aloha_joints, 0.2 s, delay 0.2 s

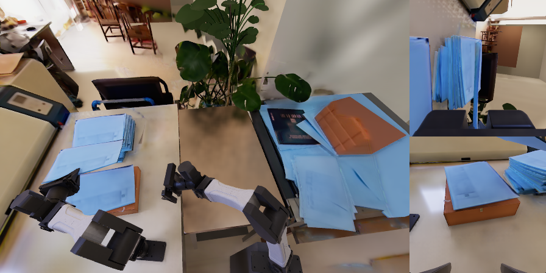R joints 57 116 77 9 -31 -16, 229 214 84, -3 90 -43, 100 3 -1, 74. L joints 76 73 45 2 48 -71, 227 553 220, 87 40 -29, 26 14 96, 3. Camera -52 23 865, 62 4 -79, 8 -100 2
[1.329, 1.272, 0.786, 0.030, 0.839, -1.242, 0.04, 0.992, 2.032, 1.342, 0.164, -0.546, -0.278, 1.00]

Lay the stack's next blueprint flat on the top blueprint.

[1.525, 1.142, 0.745, -0.373, 1.029, -0.949, 0.00, 0.992, 2.032, 1.342, 0.164, -0.546, -0.278, 1.00]
